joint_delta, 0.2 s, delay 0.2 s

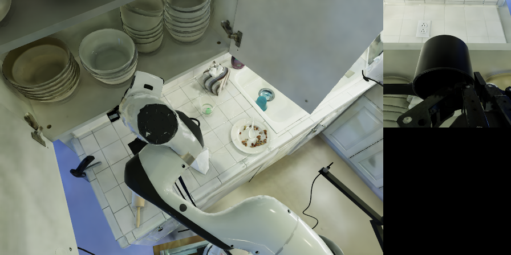R joints 50 -38 -19 -119 -22 127 17, 478 191 589, 65 24 -72, -34 94 1, 6. Camera 56 98 1201, 44 -11 -89, -24 -97 0

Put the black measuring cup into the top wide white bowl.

R505558495587496587481495
